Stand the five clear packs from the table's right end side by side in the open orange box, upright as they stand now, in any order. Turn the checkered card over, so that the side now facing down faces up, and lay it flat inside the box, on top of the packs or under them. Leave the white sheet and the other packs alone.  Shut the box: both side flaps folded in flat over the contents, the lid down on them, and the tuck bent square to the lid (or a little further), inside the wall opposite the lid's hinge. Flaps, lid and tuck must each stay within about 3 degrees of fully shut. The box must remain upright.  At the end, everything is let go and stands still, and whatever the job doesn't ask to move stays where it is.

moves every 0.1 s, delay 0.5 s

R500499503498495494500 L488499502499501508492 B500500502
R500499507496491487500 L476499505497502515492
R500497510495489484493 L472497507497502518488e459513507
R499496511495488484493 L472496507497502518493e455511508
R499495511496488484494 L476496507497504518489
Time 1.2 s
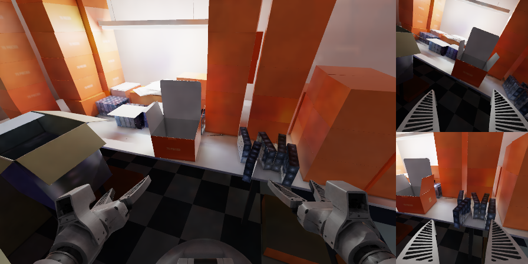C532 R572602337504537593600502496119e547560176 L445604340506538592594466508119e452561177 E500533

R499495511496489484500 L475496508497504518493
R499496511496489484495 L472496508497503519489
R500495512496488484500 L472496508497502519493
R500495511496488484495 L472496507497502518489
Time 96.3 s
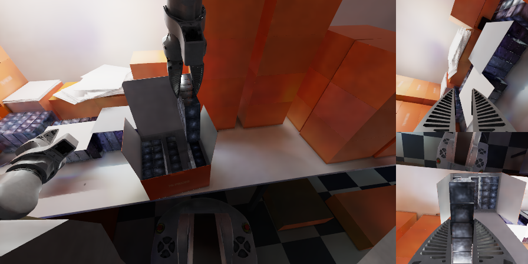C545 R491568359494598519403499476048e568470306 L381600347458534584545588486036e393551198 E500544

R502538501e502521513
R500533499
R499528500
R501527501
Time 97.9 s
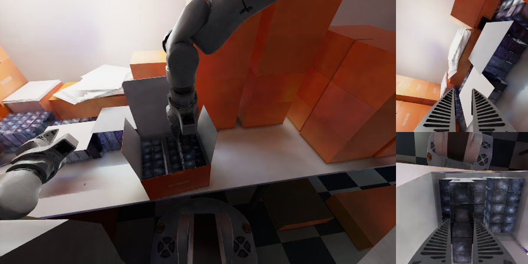C545 R487617358494598519403499475048e563493319 L381600347458534584545588486036e393551198 E500544

R478507494
R495502499
R512502502
R517502505
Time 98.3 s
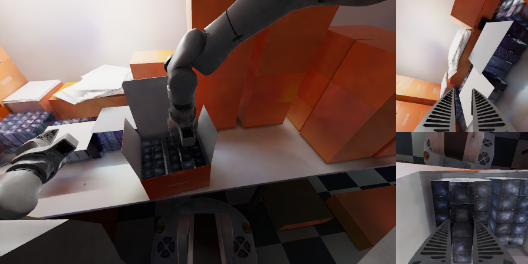C545 R486628357494598519403499475048e560500321 L381600347458534584545588486036e393551198 E500544

R508503505
R502506503
R501510503
R501513503
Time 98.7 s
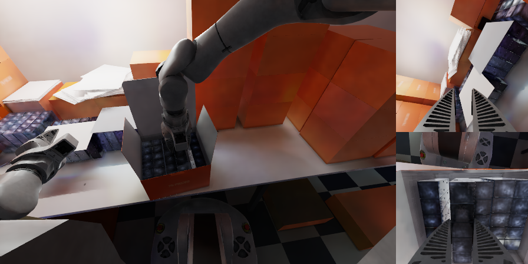C545 R482631356494598519403499475048e557505321 L381600347458534584545588486036e393551198 E500544

R501512502
R501508501
R501506502
R501507502
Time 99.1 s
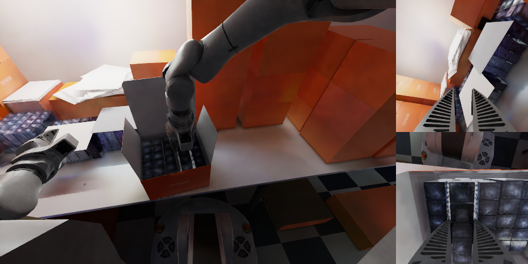C545 R485632357494598519403499475048e559505322 L381600347458534584545588486036e393551198 E500544

R501508502e501510502
R501509502e501510502
R500508502
R499505503
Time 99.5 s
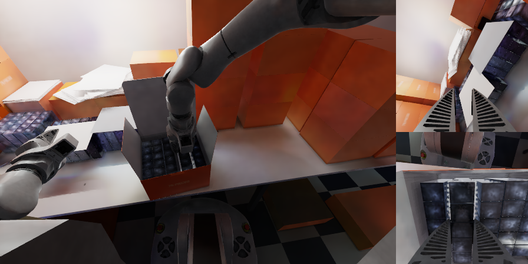C545 R485635357494598519403499475048e559507322 L381600347458534584545588486036e393551198 E500544

R499503502
R500502502
R500502502
R500502502
